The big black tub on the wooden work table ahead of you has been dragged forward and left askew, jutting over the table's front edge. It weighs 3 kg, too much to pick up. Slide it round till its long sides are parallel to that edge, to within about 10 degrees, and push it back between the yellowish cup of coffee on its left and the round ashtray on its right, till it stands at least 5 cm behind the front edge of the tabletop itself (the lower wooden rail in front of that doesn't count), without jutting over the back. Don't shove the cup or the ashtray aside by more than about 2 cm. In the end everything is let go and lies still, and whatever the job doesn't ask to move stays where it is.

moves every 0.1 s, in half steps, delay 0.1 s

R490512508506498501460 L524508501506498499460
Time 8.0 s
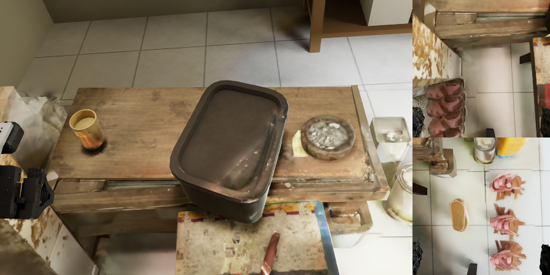C549 R601617310504590544600500490094 L413616327504589546600500490094

R482522517512494502460 L551518502512498500460
R473530525518492502460 L573522500518496500460
R465520532526490501460 L575510503526490501460
R464510540532490502460 L567504509533484500460
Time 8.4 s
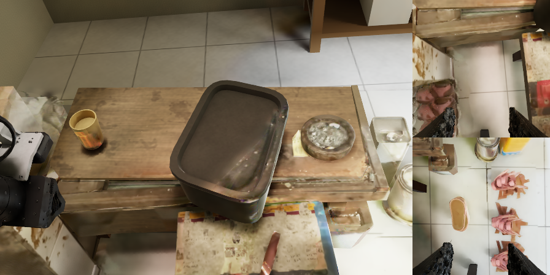C549 R600624311503590543600500493035 L424622326507589546599500486036

R465506544534492505475 L566504517535480501474
R462508548535492507493 L563508521535478499491
R460510547535490507500 L562506525535478499500
R458508547535490507500 L560504524535476497500
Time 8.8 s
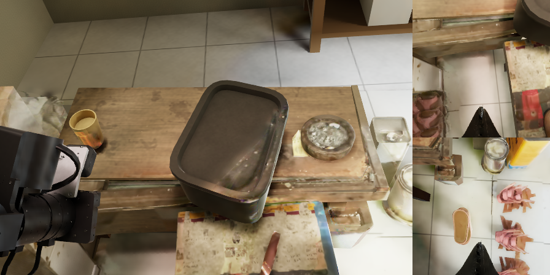C549 R595630315500586552600501498000 L438627325506583555599502485000

R460502549537490507500 L562500527537476497500
R459500551537490507500 L562500525538476495500
R459500551537490507500 L562500527538476495500
R457498551537490507500 L564506529536476495500
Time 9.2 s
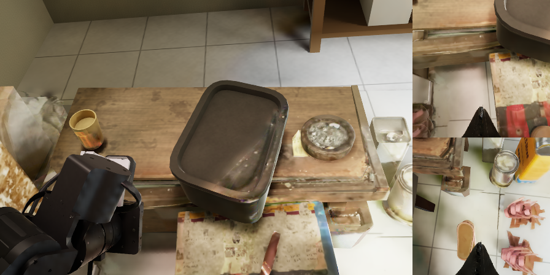C549 R590637320497580560600502503000 L452632325505576565599504488000

R457496551537490509500 L565510531535476497500
R457494551539490510500 L568512530535478497500
R457492551539490510500 L568510530536478495500
R455490550539488508500 L568508530536480495500
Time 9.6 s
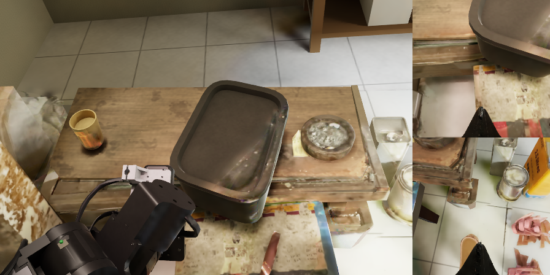C549 R585643325493574567600503508000 L465637326502568573599506492000

R455486550539488508500 L568510530536480495500
R455486552539488510500 L570510528536480495500
R455490552539488510500 L568512526536482495500
R455494552537488509500 L570512526536482495500
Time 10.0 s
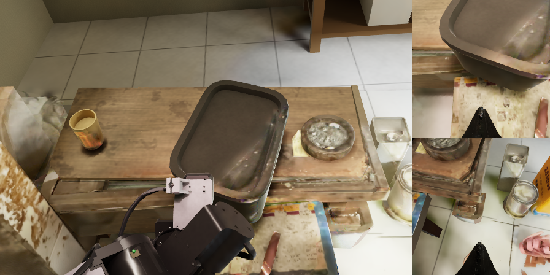C549 R579647330488565575599502514000 L478642329500559581600507496000

R453498552535488509500 L570508528536484493500
R453496552535488509500 L572506529536484493500
R453492552537488509500 L575500531536484493500
R453490552537488509500 L579494534536484491500
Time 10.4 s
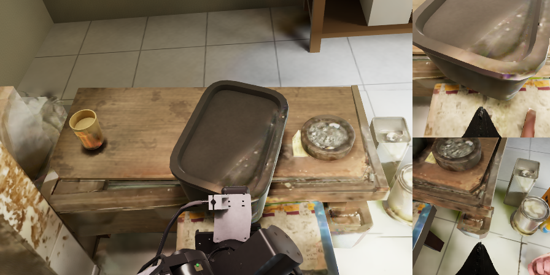C549 R574653335483557580598502519000 L490651331497550587600509499000

R453488552536488511500 L581488534537486489500
R451486551538488512500 L579492536537486489500
R451484550538486512500 L576496538536486491500
R450484547539486510500 L576500539536488493500
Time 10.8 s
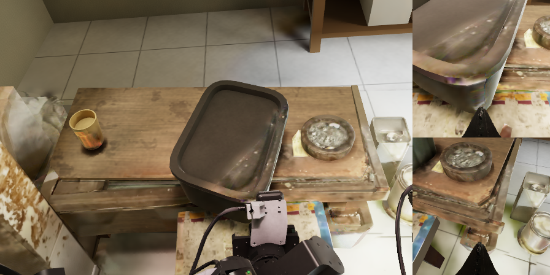C549 R568658342479549585597501523000 L503656335495539592600506503000

R450480547539486510500 L570502547536488495500
R448480545539486510500 L565504552535488497500
R451478541536486511500 L559500552533488496500
R461472531533488511500 L541490541527490497500
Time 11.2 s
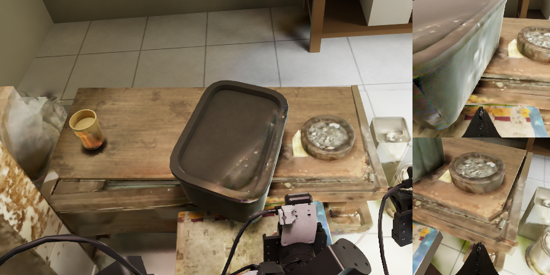C549 R562663348474539588596500529000 L515663341494527596600505505000

R464468526527490509500 L520486541521490498500
R465468522523492509500 L504482544517490497500
R466476520519492508500 L497486548515490497500
R469478520517494507500 L491494547512490500500
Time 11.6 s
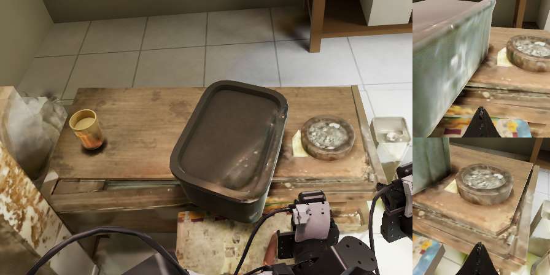C549 R559664351470532590595499532000 L519665345494520598600503506000

R477474522517496507500 L494498540510492500500
R479470522517496507500 L498498532508494502500
R479468522515496507500 L501496527508494500500
R479468522515498507500 L501496527506494499500
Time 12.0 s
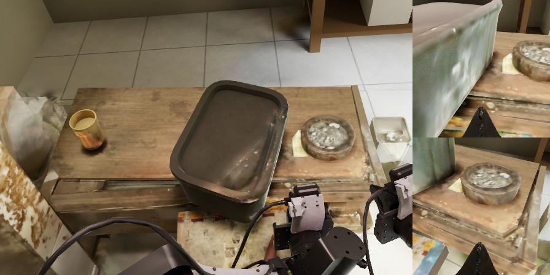C549 R557666352469531590594499533000 L518666350492517598600503508000

R479468522515498507500 L500498529506494499500
R481472523513498507500 L498500528506496501500
R486472520513498507500 L500498522504496501500
R488470518513498507500 L501498516
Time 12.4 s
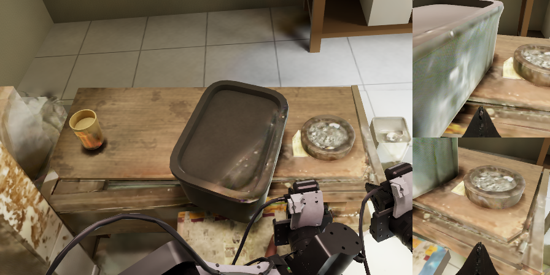C549 R555666353468529590594499534000 L518666353491515598600502509000

R489470514511498506500 L502496511
R489470514511500506500 L504498511
R489470514511500506500 L504498511
R489470514511500506500 L504498511
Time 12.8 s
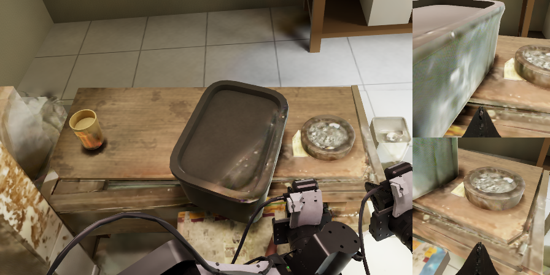C549 R555665353468529590594499534000 L518666353490515598600502509000

R491476513509498506500 L500498510
R495484507505500503500 L497500505
R498494502 L497500504
hold
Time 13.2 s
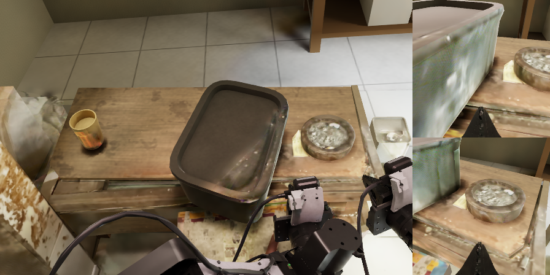C549 R554662355467524591594499535000 L518666354490514598599502510000

hold
hold
hold
R489504506 L480500500500496500500
R478506510 L461500500500494500500
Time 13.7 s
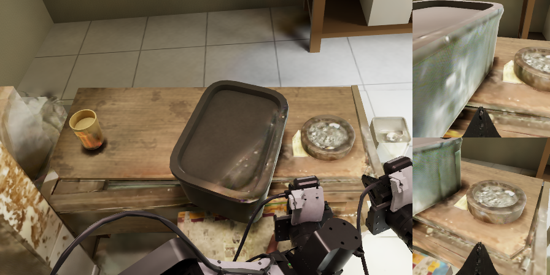C549 R553662355466524591594500535000 L519666355490514598599502510000

R468506516 L445500499500490500500
R470508517 L433500497500488502500
R474508517 L431484497502490498500
R476510518498506500500 L434468495505492493500
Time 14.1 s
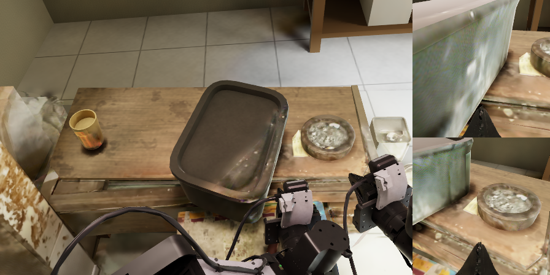C549 R547662357464523590593499537000 L512671355486516598599507513000

R474510519498508500500 L430456492506494489500
R472510519498508500500 L430450492506496489500
R467512522496508497500 L420454492506492491500
R465516524496508497500 L403456495507484493500
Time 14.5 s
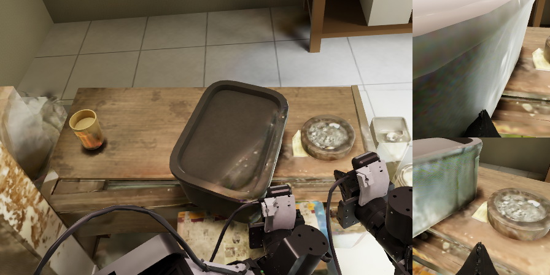C549 R540662360465522591593500536000 L506671353489517598599505510000

R460520527495508497500 L387460504509478496500
R458528524493508496500 L375460512509472498500
R458532524491510496500 L369460521509472498500
R460534527491510496500 L366460527509472498500
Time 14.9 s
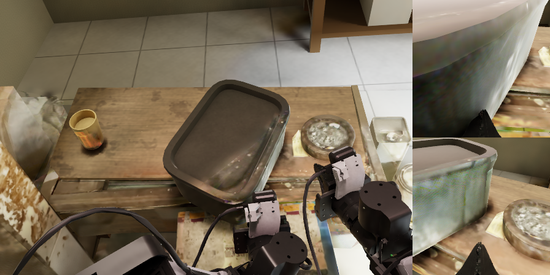C549 R531661364465520592593499536000 L499671351492517598600504507000

R460534527489510496500 L365460534511474496500
R462534527489510494500 L366458541511474496500
R480534517489508494500 L389458535511476496500
R485534515489508494500 L399458535511478494500
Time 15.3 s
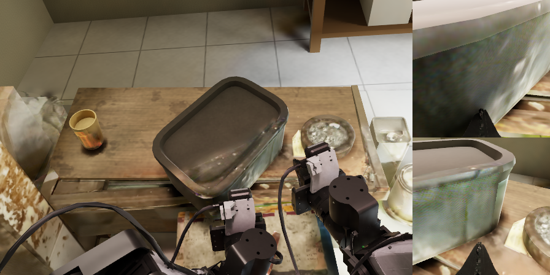C549 R522662368466519592594500535000 L488671354489517598599505510000

R487536516489508494500 L410458531511482494500
R480534518489508494500 L417456530512484492500
R486532509489506494500 L426456526509484494500
R493532507489506494500 L429456527510484492500
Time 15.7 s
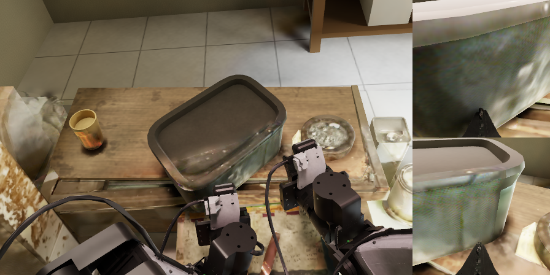C549 R518663371467520592594500533000 L481671357487516598599506512000

R496532507489506494500 L434456524510486492500
R496532511491506494500 L436456522510488492500
R492532509491504494500 L438456524510488492500
R493532507491504492500 L438456524512488492500
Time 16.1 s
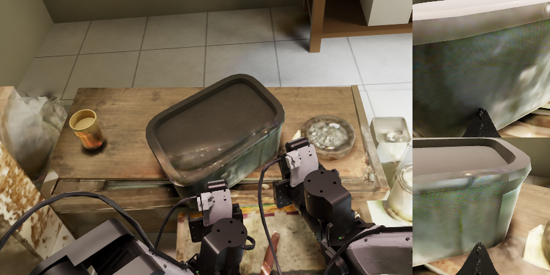C549 R515664373468520593595500532000 L478671359486516598599507513000

R493532507491504492500 L438456524512488492500
R495530505491504494500 L443456521512488490500
R499530504491504494500 L450458517510488490500
R504530501491504494500 L455458513510488490500
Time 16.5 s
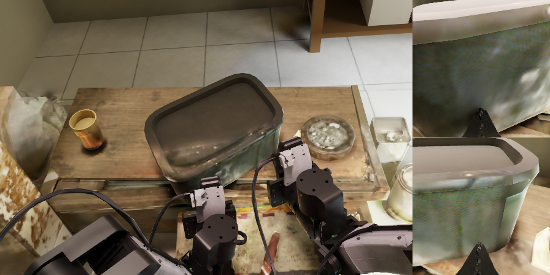C549 R513664374468520593595500532000 L475671361485515598599507514000

R508528502491504492500 L459458512510490490500
R508528500491504492500 L459458512510490490500
R508528500491504494500 L459458510510490490500
R506526499491504494500 L459458510510490490500
R506524499493502495500 L459458510510490490500
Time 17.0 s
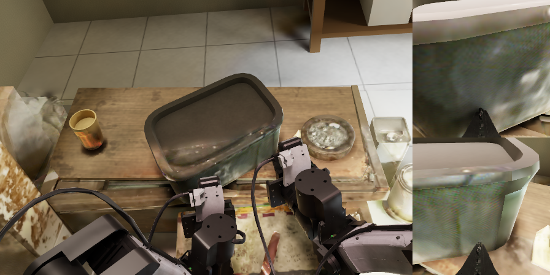C549 R513665374469522593595500532000 L475671361485515598599507514000

R504516501495502495500 L459458512510490490500
R502510500 L459458510510490490500
L459458510510490490500
L459458510510490490500
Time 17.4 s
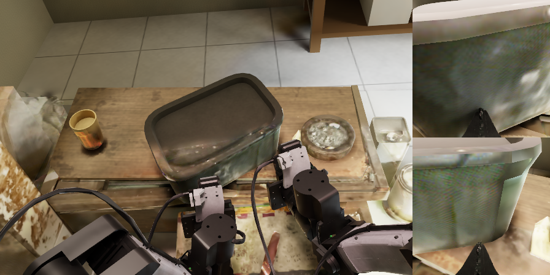C549 R514668374471525592595499530000 L475671361485515598599507514000

L459458510510488490500
L459458510510488490500
R485500503 L451458523510490490500
R472502509 L440458535512492490500
R456506516 L429458551512496490500
R449512519498502500500 L424458564514500491500
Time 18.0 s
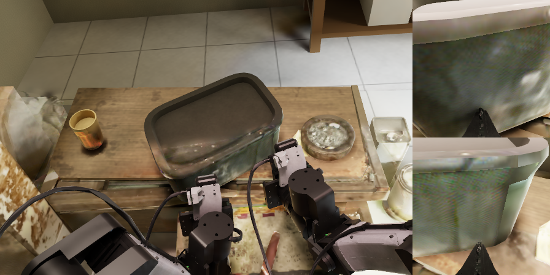C549 R511668375471524592595499531000 L473671363485515598599507514000

R452514527 L429458570514508491500
R457516532496506499500 L441462572514514491500
R466514538496506499500 L453464572514524491500
R469514541494506499500 L464466577516530491500
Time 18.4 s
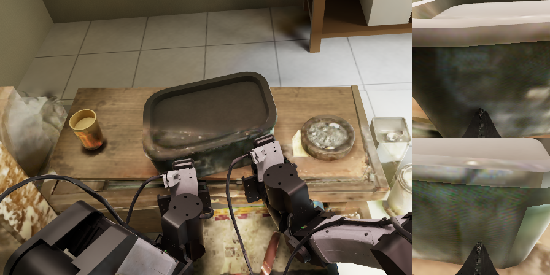C549 R501668380471523593595498530000 L462670373487514598599506512000

R477514542494504499500 L476466579514536493500
R482512547 L486468579513538494500
R498512551 L503468568511534494500
R514510554 L517468560511528494500
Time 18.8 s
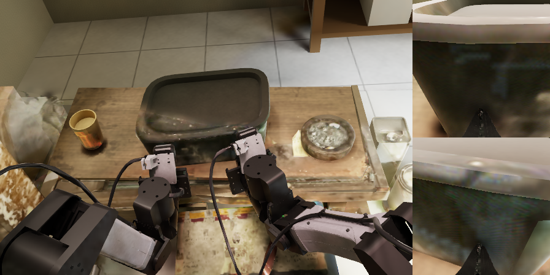C549 R494669386471524593595498530000 L454670384498513599600503502000

R524510543 L523470539509522496500
R534508545 L528474532507518495500
R539508549 L529476526507518497500
R543508551 L529476528507516497500
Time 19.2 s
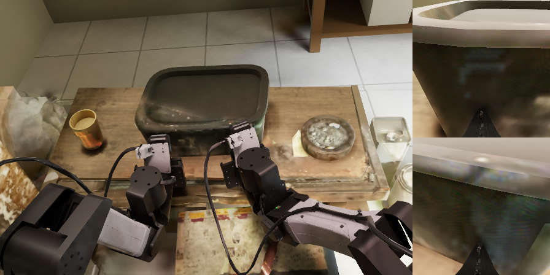C549 R492669389471525592595498531000 L453669390502511599600502498000

R545506552 L529476526507516497500
R546506548 L526480522505516497500
R546506548 L524482521503514496500
R546506548 L524484521502514498500
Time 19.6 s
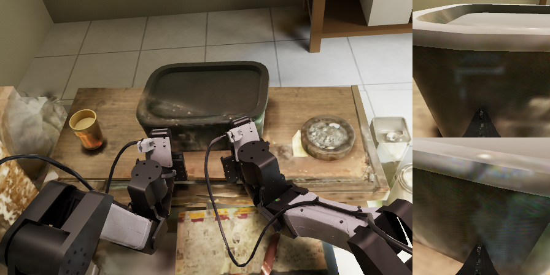C549 R492670393470526592595499531000 L454668394503509600600502497000

R546504548 L524484523502512498500
R546504546 L522486521502512498500
R548504538 L522488514502512498500
R546504534 L520488510502512498500
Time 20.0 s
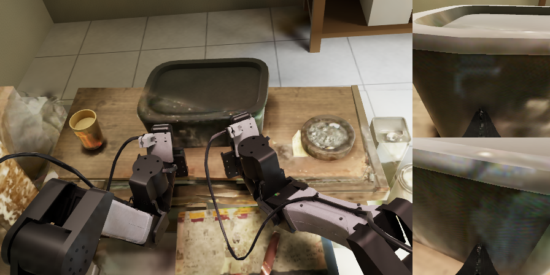C549 R492670396470526592595499532000 L454668396504509600600502496000

R545504529500506500500 L519488506502512498500
R545504529500506500500 L519488506502512498500
R545504529500506500500 L519488506502512498500
R545504529500506500500 L519488506502512498500
R545504529502506500500 L519488506502512498500
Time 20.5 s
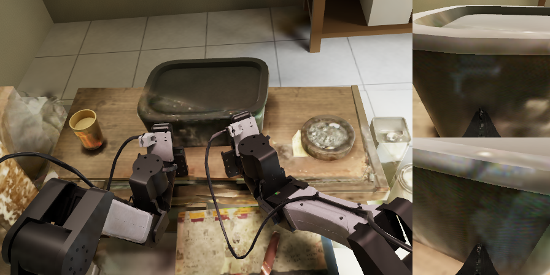C549 R492670396469526592595499532000 L454667397504509600600502496000

R545504529502506500500 L519488506502510498500
R544504527502508500500 L518488503502510498500
R540504524502508498500 L516490503502510498500
R538504522502510498500 L514490501502508498500
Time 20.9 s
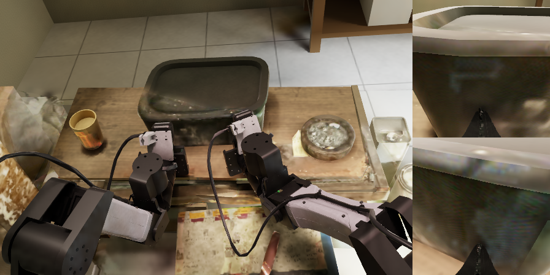C549 R493670397468526591594500533000 L455667397506509599600502494000

R537502520502510498500 L512492500502506498500
R535502519502510498500 L508492500
R531502516502510498500 L504492499
R529502516502510498500 L502494498
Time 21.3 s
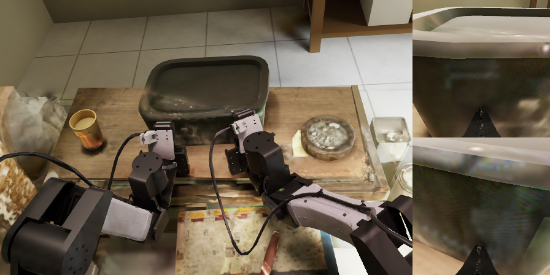C549 R494670397468526591594500533000 L456667397509509599600501491000

R529500516502510498500 L502494498
R530500514502510498500 L500494500
R530502514502508498500 L498494500
R530500514502510498500 L498494500
R530500514502510498500 L500494500
R530500514502508498500 L498496500
R530500514502510498500 L496496499
R530500514502510498500 L496496499
R530502514502508498500 L498496500
R530500514502508498500 L498496500
R529500506500510498500 L496496491
R531500496500510498500 L496494481
R533498478498510498500 L493494462498498500500
R534496460498508498500 L490492445
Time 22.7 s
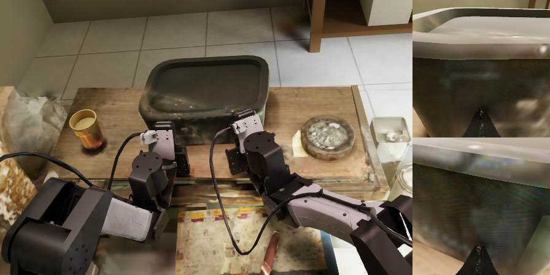C549 R496672398470527591595499532000 L457667397509509599600501491000

R517468434500504500500 L489486422494498501500
R487430410504498501500 L491474413496498499500
R477418400504496503540 L488464406496496499540
R466404395505494505540 L484462407494494499540
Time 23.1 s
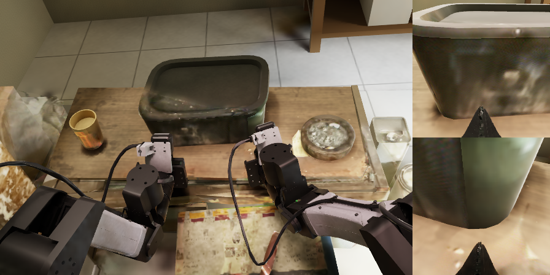C549 R506678391478535591597496525008 L456665386511512599599502488007

R458398404509492508540 L481472419494494499540
R458382402508492510540 L478470414490492500540
R468378396506494511540 L476474406484492501540
R475370391502494511527 L475466399479492502528
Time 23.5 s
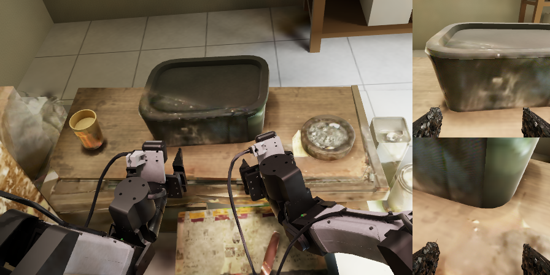C549 R506671379477536590596495526075 L456655374512509599599501488074

R475368389498494508512 L476458404479492502512
R476400416499494506500 L477494432477492504500
R478442438497496504500 L478540459474492507500
R481486453496496501500 L478578477471492511500
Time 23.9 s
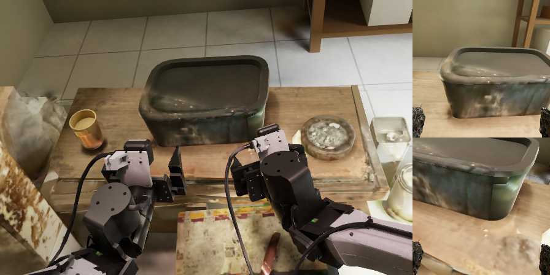C549 R505653370476533591596498527093 L456638363513505599599498487093

R482504458492496498500 L481584482471492511500
R480498459496494501500 L483570484476492507500
R477492461496494501500 L483562484480494506500
R478486465499494504500 L486550487485494505500
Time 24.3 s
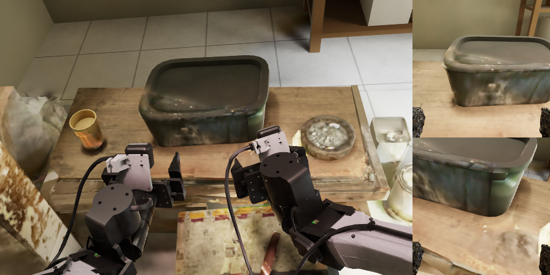C549 R505655368477536590596497526093 L454643362511512599599500489093

R486472479501496504500 L492532490489496502500
R495470493503498505500 L496512497
R502480500 L500504500
R502496502
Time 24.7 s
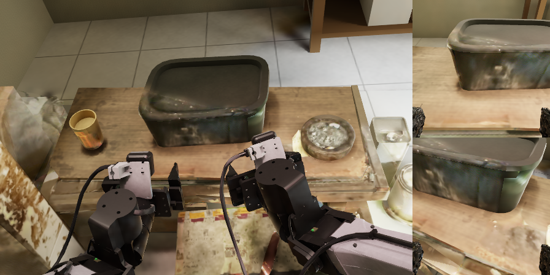C549 R503653364474536590596498528093 L453648360508518598600501491093

R502506502
R502506502
R500506502
R500506502
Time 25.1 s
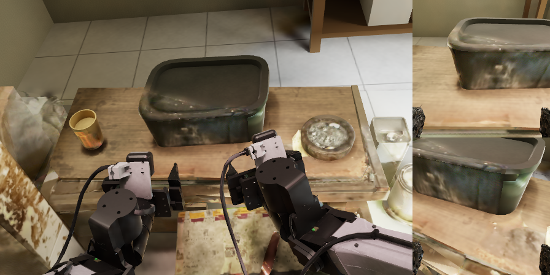C549 R503652364474535590596499528093 L453648360508519598600501491093

R498506502
R498506502
R498506500
R498504502
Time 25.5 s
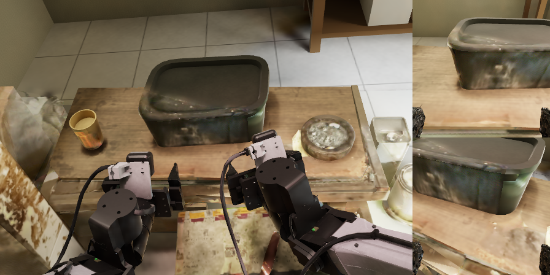C549 R503652364474535590596499528093 L453648360508519598600501491093

R498504500
R498504500
R498504500
R498504500
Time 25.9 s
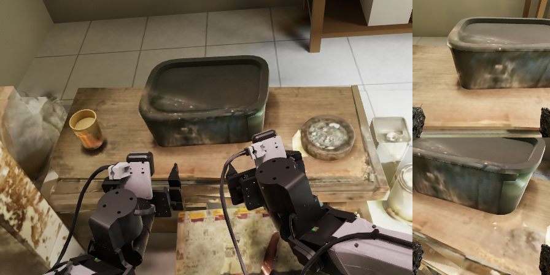C549 R503652364474536590596499528093 L453648360508519598600501491093

R498504500
R498504500
R498504500
R498504500
R500504502
done
